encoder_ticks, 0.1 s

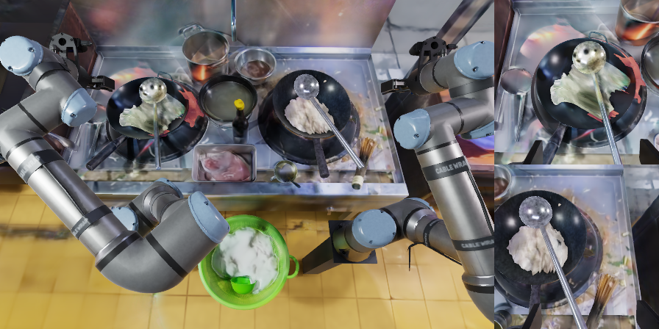R joints -71 -53 -111 -78 82 15, 371 -454 501, 47 2 -88, 3 -100 -1, 88. L joints -44 -53 -110 -86 71 41, 371 463 498, 47 1 -88, 1 -100 -1, 87. Camera -220 12 1202, 43 -1 -90, 0 -100 1
1237,1444,784,1156,2986,2217,88,1547,1447,795,1070,2851,2519,87

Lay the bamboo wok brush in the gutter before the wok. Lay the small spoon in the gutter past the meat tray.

1221,1426,784,1151,2998,2214,88,1512,1452,784,1079,2873,2482,87
